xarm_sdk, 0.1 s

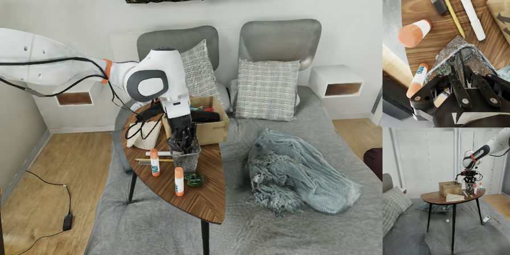R 759 -136 76, 8 -21 -97, 89 46 -3, 27. Camera 462 -728 652, 38 72 -58, 88 -47 0
arm.set_servo_cartesian([759.4, -136.5, 76.5, -178.5, 12.8, 117.9])
arm.set_gripper_position(258)

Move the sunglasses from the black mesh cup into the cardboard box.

arm.set_servo_cartesian([754.8, -131.0, 117.2, -179.7, 12.8, 118.1])
arm.set_gripper_position(0)
